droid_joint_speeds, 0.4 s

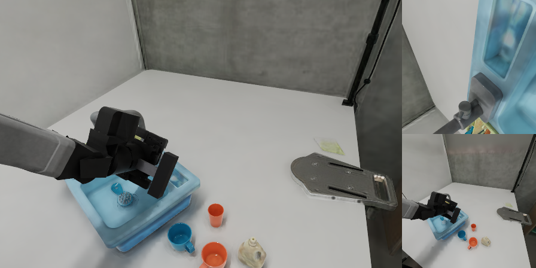R joints -10 128 76 14 -15 96, 569 -10 182, 80 12 -59, -60 19 -78, 72. Camera 192 -371 565, 74 35 -58, 40 -92 -4

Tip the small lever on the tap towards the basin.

[0.03, 0.16, 0.14, 0.02, 0.02, 0.02, 0.04]
